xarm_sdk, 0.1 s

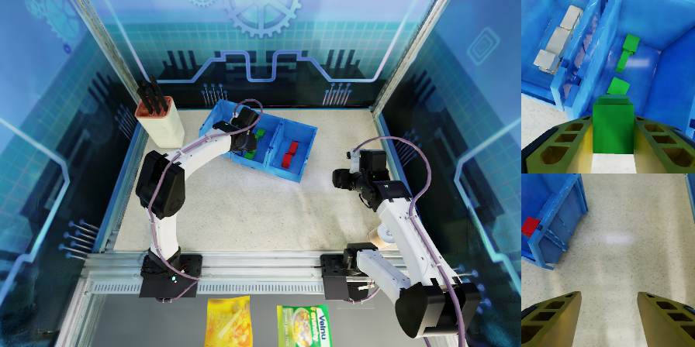R 269 -294 165, 63 0 -78, 1 -100 0, 59. L 434 61 134, 54 -7 -84, -1 -100 8, 31. Camera -113 2 847, 50 0 -87, 0 -100 0
right.set_servo_cartesian([269.2, -294.2, 165.2, 179.8, -39.0, 0.7])
right.set_gripper_position(518)
left.set_servo_cartesian([433.8, 60.8, 134.3, 174.5, -32.7, 2.6])
left.set_gripper_position(273)

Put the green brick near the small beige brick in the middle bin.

right.set_servo_cartesian([269.4, -294.2, 165.3, 179.8, -39.1, 0.7])
right.set_gripper_position(521)
left.set_servo_cartesian([507.8, 14.3, 100.7, 172.3, -41.0, -11.2])
left.set_gripper_position(0)
